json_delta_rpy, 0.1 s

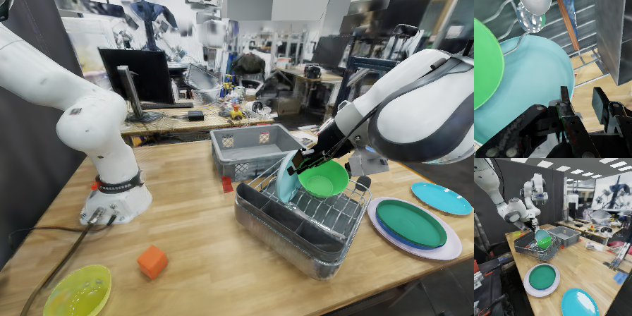R 550 297 220, 40 35 -85, -25 93 27, 30. Camera 187 577 536, 80 -24 -55, -27 -96 2

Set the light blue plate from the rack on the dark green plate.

{"arm": {"position": {"x": -0.1, "y": -0.1, "z": -0.3}}}
